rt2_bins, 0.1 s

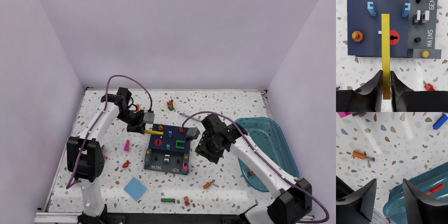R 253 -165 165, 19 19 -96, 90 -43 9, 42. L 380 141 145, -6 -67 -74, -100 10 0, 12. Camera -94 14 996, 56 1 -83, 1 -100 -1

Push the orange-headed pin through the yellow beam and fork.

0 124 130 125 124 129 136 132 121 120 126 127 129 128 255
